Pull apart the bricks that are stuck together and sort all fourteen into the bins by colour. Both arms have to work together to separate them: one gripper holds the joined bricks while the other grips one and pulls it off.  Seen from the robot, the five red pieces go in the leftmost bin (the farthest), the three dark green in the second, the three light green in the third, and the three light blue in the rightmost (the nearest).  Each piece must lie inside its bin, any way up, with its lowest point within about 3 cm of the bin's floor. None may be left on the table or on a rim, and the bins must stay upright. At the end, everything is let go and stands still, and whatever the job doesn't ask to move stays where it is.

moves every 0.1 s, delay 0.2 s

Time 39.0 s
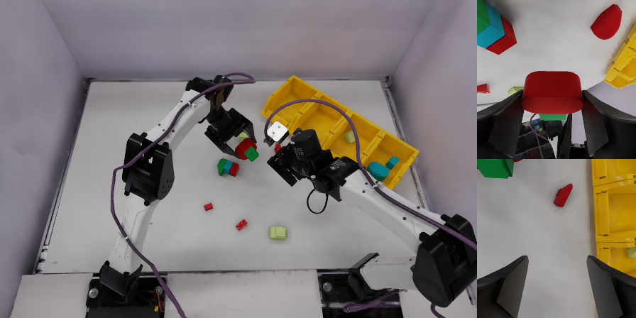C559 R538699369466566567565466567066 L511712383543590498569468565063

R439497530504501509500 L500506501495497498490
R458496533504502507500 L500506501495497497490
R472499530504503505500 L500507501495497498490
R480498523503502504500 L500507500495497498490
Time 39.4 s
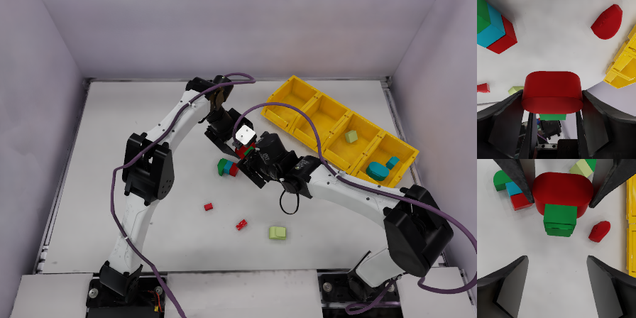C559 R517705373459565564564470571066 L511712383543590498569468565063

R484496519503502503500 L500507500495497498490
R488492516503502503500 L500507500495498498490
R490490513504502504500 L500507500495498498490
R492489511504502504500 L500507500495498498490
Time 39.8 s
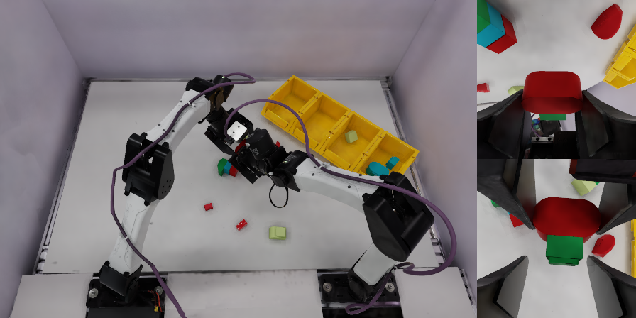C559 R514708377459566564564470571066 L511712383543590498569468565063

R492489510504502503500 L500507500495498498490
R493490509503502503500 L500507500495498498490
R494491508503502503500 L500507500495498498490
R493491508502501503500 L499506500495498498490
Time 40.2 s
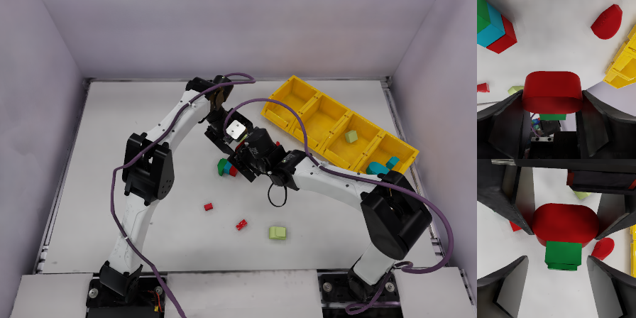C559 R513708377459565564564470571066 L511712383543590498569468565063

R493491508502502503500 L499504501497498499490
R493491508502501503500
R493491508502502503500
R493491508502502503500
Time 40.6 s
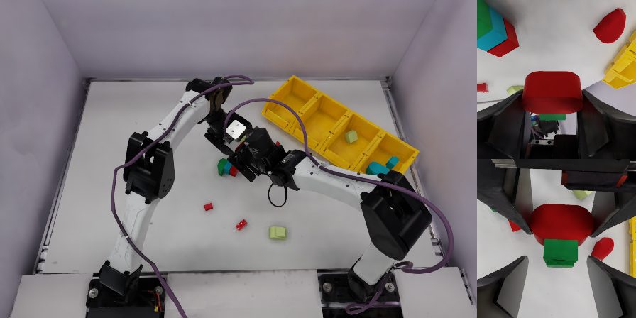C559 R513708377459565565564470571066 L510714383544589495568470567063

R493491508502501503500
R493491508502502503500
R493491508502501503500
R493491508502501503500
R493491508502501503500
R493491508502501503500
R493491508502501503500
R494492507502501503500
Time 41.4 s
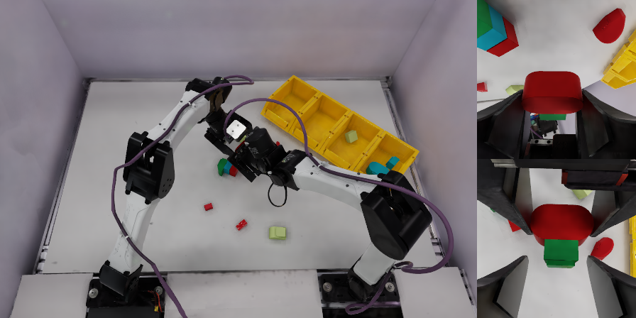C559 R513708377459564565564470570066 L511714383545589495567470568063

R495495505
R498498502
R498499501
R498499501
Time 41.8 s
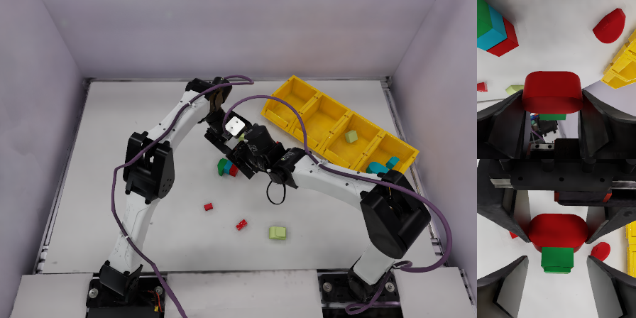C559 R512706379458563566565470570066 L511714383545589495567470568063

R498499501
R498499501
hold
R499500500 L500500500
R499499501500501500460
R499499500500501500460
R500500500500501500460
R500500499500500500469
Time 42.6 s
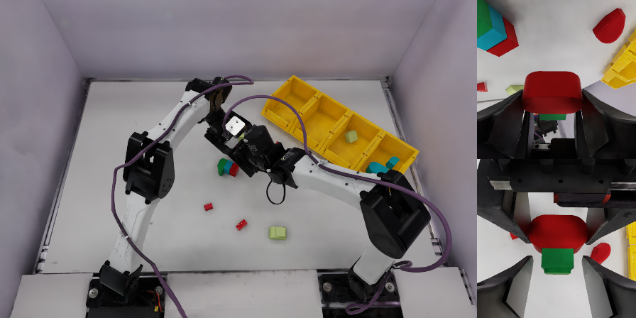C559 R512706379458562566566470569031 L511714383545589495567470568063

R500500499500500500470
R500500499500500500470
R506498492
R511495485
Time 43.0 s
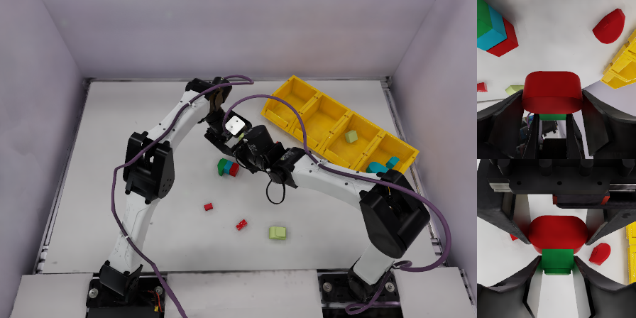C559 R512706379458562566566471569031 L511714383545589495567470568063

R523492478
R535488472
R547490483499499496490 L497503502
R555492498498499493490 L491505508503498504490
R561498523497497488490 L492504508503498503490
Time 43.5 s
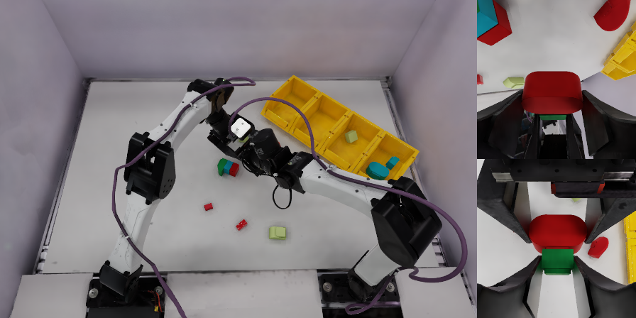C559 R518702375457560567567471569031 L513713381547588492567470568063

R560509534494492482490 L496502505
R557511543492488480490 L504506498499496506490
R552508549491484481490 L509509493497493511490
R551508548490482483490 L518518485495485522490
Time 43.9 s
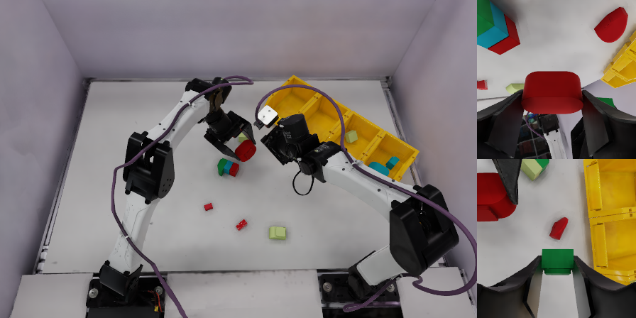C559 R538700389467565569567464565031 L510714383544589494567471569063

R550509545489481484490 L527526478494479531490
R545510539490482486490 L529538475496475536490
R539511534490482489490 L523549475498473539490
R529511523490483492490 L506552483499477531490
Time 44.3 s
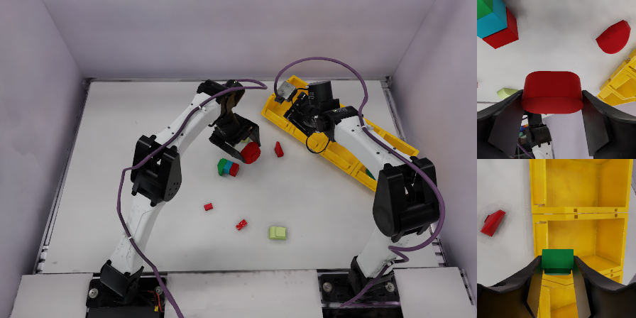C559 R554699407472572564557459571031 L516716381530595498562482576063

R522510516491485494490 L495548493500482522490
R513509506492487496490 L489536499500488513490
R506508501493489498490 L489528505501492508490
R500508495494491499490 L495518506502495504490
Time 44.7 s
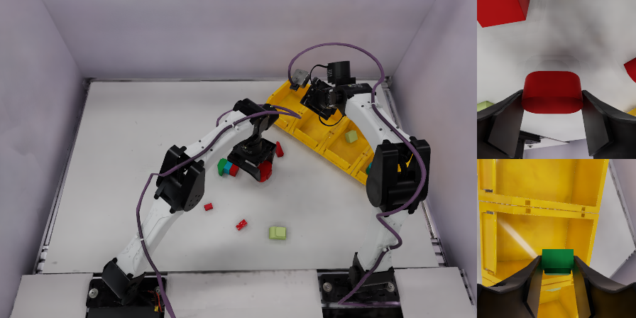C559 R567700421473577558546458578031 L522731373503600498551500586063

R496507492494493500490 L497513505502497503490
R495507490494494501490 L497509504501498502490
R494506490495495501490 L497507503
R494506491496496501490 L497507502
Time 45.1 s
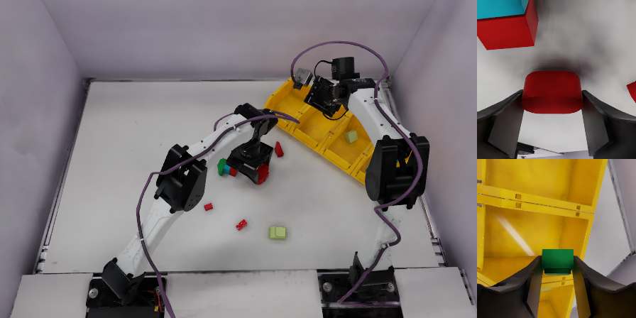C559 R569700422472578556543458580031 L522734374501600499548500588063

R495506491496496501490 L496507501
R495506491496496501490 L496507501
R495506491496496501490 L496507501
R495506491496496502490 L496507501
R495506491496496502490 L496507501
R496506491496497501490 L496507501
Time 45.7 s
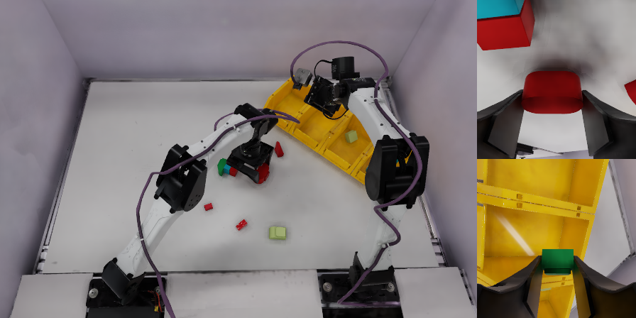C559 R568700422471578555542458581031 L522734374502600500548499588063

R497506492496497501490 L496507501500499503490
R497506492496498501490 L496507501
R497505492496498501490 L496507500
R497505493496498501490 L497507500
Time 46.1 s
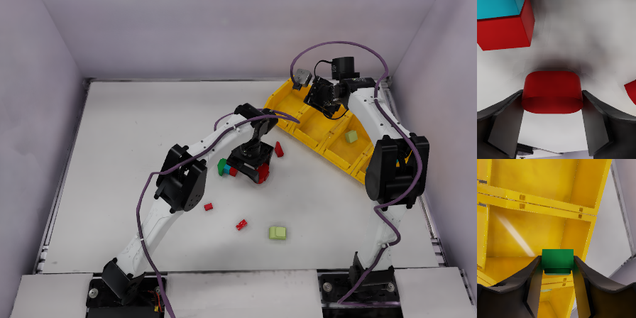C559 R568700422470579554541459581031 L522734375501600500548499588063

R497505493497498501490 L497507500
R497505494497498501490 L497507500
R497504494497498501490 L497507500
R497504494497498501490 L497507500
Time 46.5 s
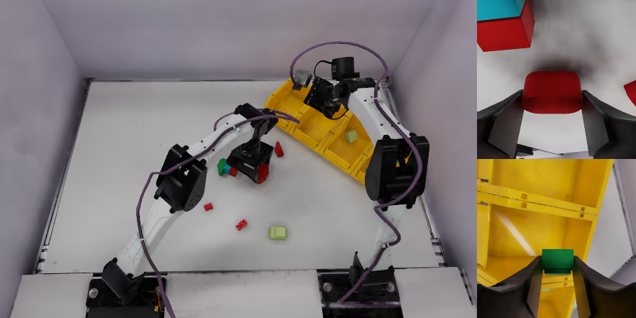C559 R568701422471579554541460582031 L522734375501600500548499588063

R497504494497498501490 L497507500
R497504494497498501490 L497506500
R497504494497498501490 L497506499
R497504495497498501490 L498505499
R498503496 L499504499
R499502497 L499504499
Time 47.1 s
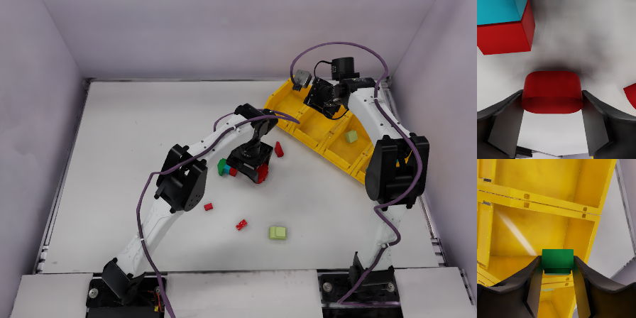C559 R568701421470579553541461582031 L521734375500600501548499588063

L499504499
L499503499
L499503499
L499503499
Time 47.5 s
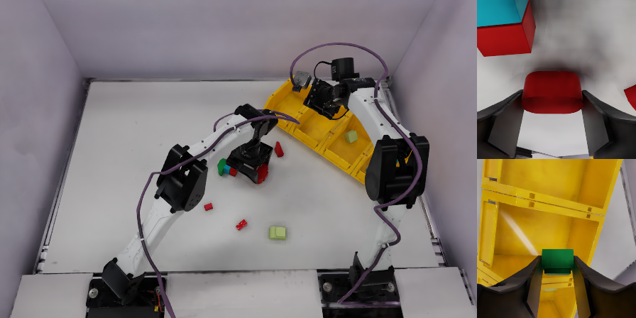C559 R567701420469580551540462583031 L521735375500600501547500588063

R496515504499508506490 L499504499
R493529508497517511490 L499505499
R491543511496521514490 L499505499499499500522
R491554511494522515490 L499505499499499500522
R491552509496515510490 L499492499499500500521
R491545509499509505490 L500479500
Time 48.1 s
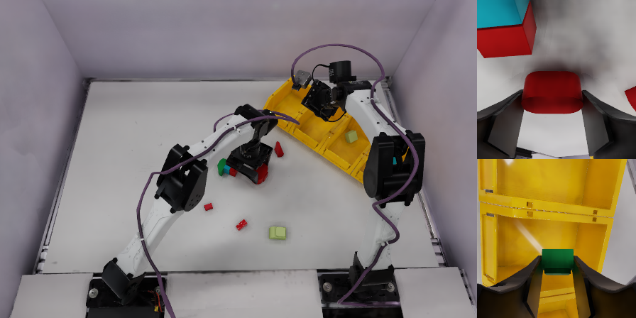C559 R566711422469580552555471578031 L521736375499600500547500588082

R492532506501504502490 L497463494500506499500
R493524505502502501490 L492452487500512500500
R494514503502502500514 L485457477500530501477
R495509502502502500511 L483454473503547499477
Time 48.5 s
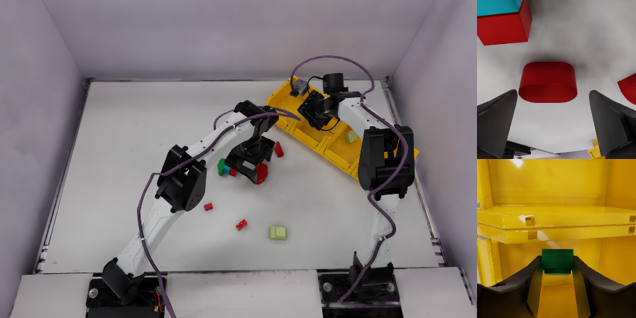C559 R566723423469580551561476576031 L521731375500600500549500587084

R497485498502502500511 L483455472505561497483
R498464493 L483458472507569496500
R498448485500503500500 L485466474508573496500
R497431479500505500500 L487474474508575496500
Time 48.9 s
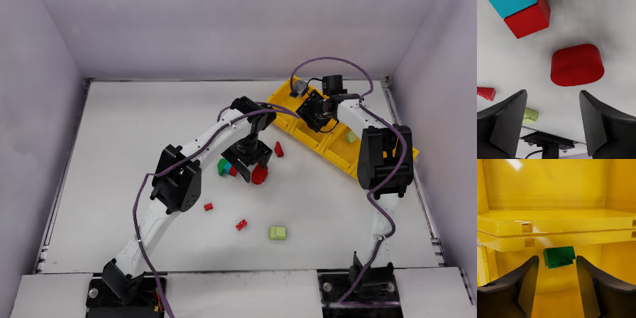C559 R566723424469580552561475575042 L514723367499600500581501559061

R488427471497514504500 L490476474509576496500
R480435463493522507500 L491476477510577496500
R467468452482536510528 L491475479511577495500
R458499445472548512528 L492474481512577495500
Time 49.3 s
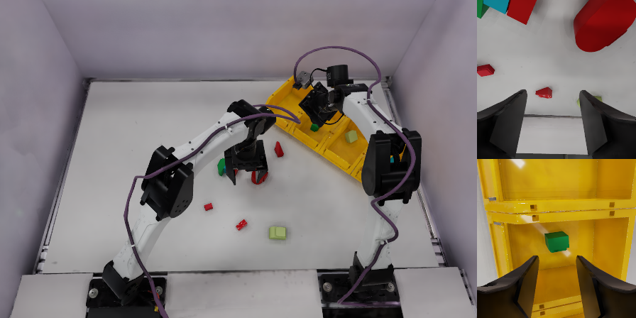C559 R565709419470580552566478572042 L508720359500600501600500505061

R454512442471558511520 L492475482512576495500
R453515442473565509500 L492476483512576496500
R454516441478569504500 L493477484513576496500
R454512444484572501500 L493478484513576497500
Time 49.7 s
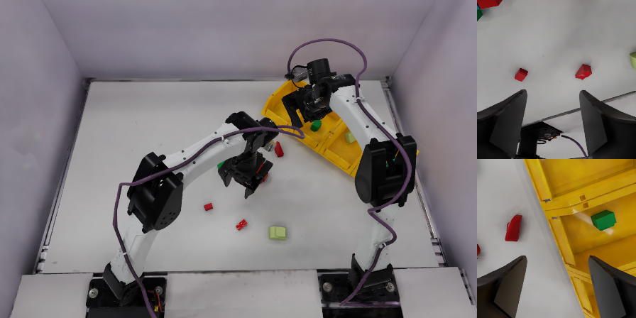C559 R549704404480588542592503539069 L500716350503600504575500434061

R455512445492570497500 L494479484513575497500
R456513446498568494500 L496479485513575497500
R460516451502553493500 L498481487513569497500
R465520456503539493500 L500483489512563497500
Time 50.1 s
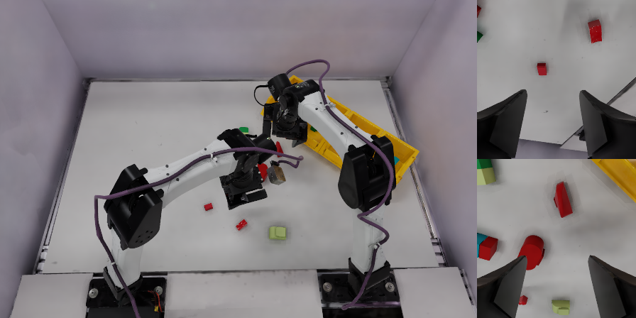C559 R533707389498594534599506488069 L494713345506600507525505403061

R480525471503524494500 L503485492511552497500
R493529482502514494500 L505487494509543497500
R505527494501509494500 L507489496507532497500
R509523501502506494500 L507490496506525497500
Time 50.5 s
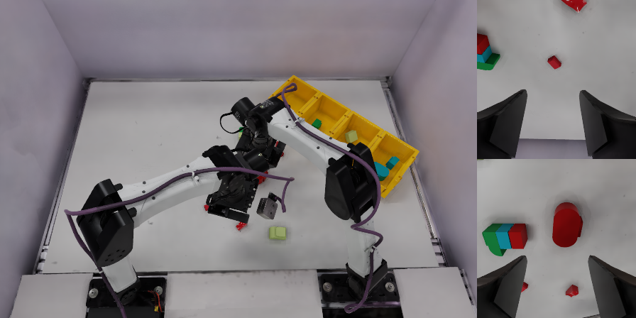C559 R518712375510594532590505457069 L491710342510599510466513407061

R507515503503504495500 L507491497504517496500
R508511502503503495500 L507492497503512496500
R508508501503502494500 L508492498503508496500
R509507500502502494500 L508493498502507496500
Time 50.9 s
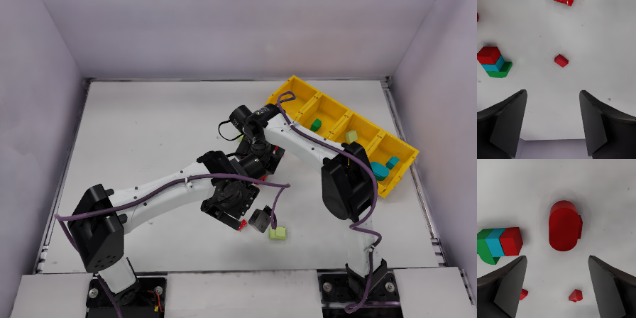C559 R518716375511594532589505454069 L491709342511599511452515414061

R510507500502502494500 L508493497502506496500
R510507499502502494500 L507493497502505496500
R510507499502502494500 L507493497501505496500
R510507499502502494500 L507493497501505496500
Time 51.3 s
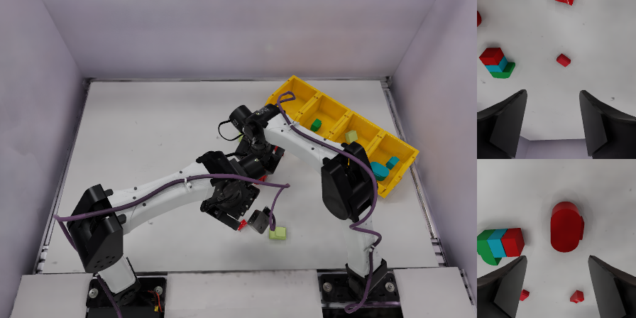C559 R517716375511594532588505454069 L491709342511599512450516415061

R510506500502502494500 L507493496501504496500
R510506500502502494500 L507493496501504495500
R508505500502502495500 L507493496501504495500
R507504500502502495500 L507493496501504495500
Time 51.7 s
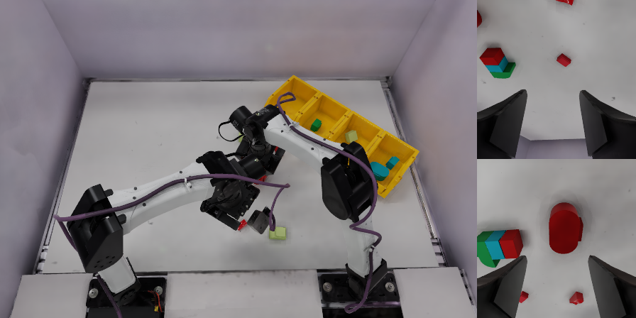C559 R518717375512594532588504453069 L491709342511599512450516415061

R507504499501502495500 L507493496501504496500
R506504499501501496500 L507493496501504495500
R506504499501501496500 L507493497501504496500
R506504499501501496500 L506495497501503496500
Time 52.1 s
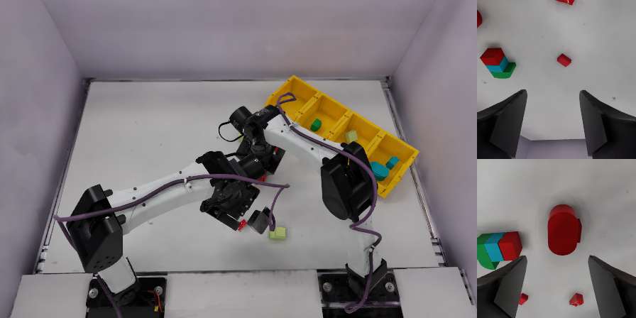C559 R518717375513594533588504453069 L491709342512599512449516415061

R506504499501501496500 L506496497500503497500
R506504499501501496500 L506496497500503497500
R506504499501501496500 L506496497500503497500
R505503499501501496500 L506496497500503497500
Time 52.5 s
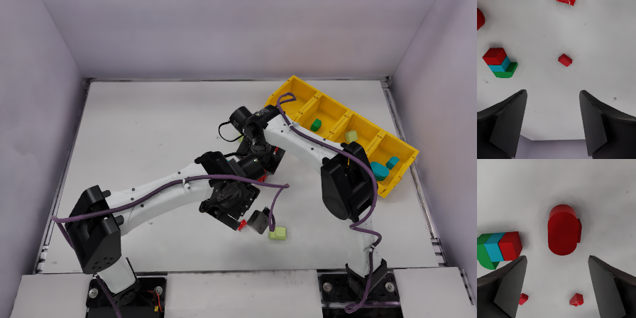C559 R518717375513594533588504453069 L491709342512598512449517416061

R504502499501500497500 L506495497500503497500
R502501499 L506496497500503497500
R502501499 L506496496500503497500
L506496497500503497500
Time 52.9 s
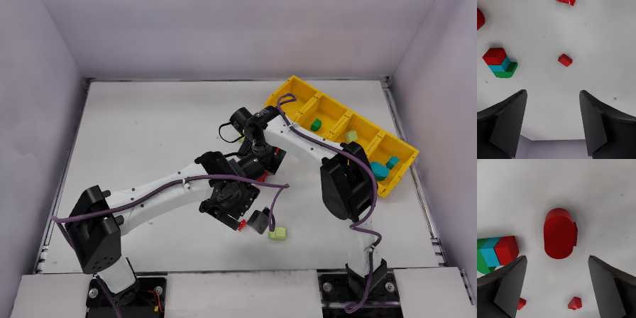C559 R520718375516593533588502452069 L491709342512598512449517416061

L506496497500503497500
R501510503 L506496497500503497500
R501520508501500500500 L506496497500503497500
R503529508 L506496496500503497500
R503534508 L506496497500503497500
